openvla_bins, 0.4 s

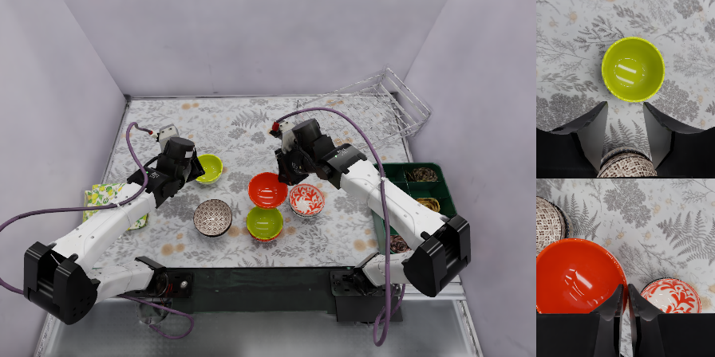R 37 -5 798, -56 3 83, 72 -48 51, 5. L -234 -32 855, -11 -35 93, 93 -38 -3, 39. Camera 888, -1 -48 -88

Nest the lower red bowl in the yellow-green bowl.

122 149 121 128 126 122 0 109 115 145 128 129 128 119
